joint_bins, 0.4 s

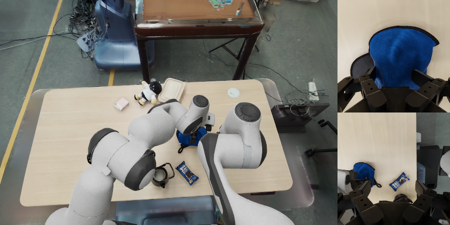R joints 0 -41 1 -153 0 113 45, 335 -241 318, 2 0 -100, -100 -2 -2, 85. L joints -31 39 -8 -101 8 139 9, 524 -153 43, 0 1 -100, -99 10 0, 70. Camera 35 -40 1173, 47 2 -88, 4 -100 0

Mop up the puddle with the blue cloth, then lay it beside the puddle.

128 128 128 128 128 128 128 255 129 110 126 127 125 112 130 255
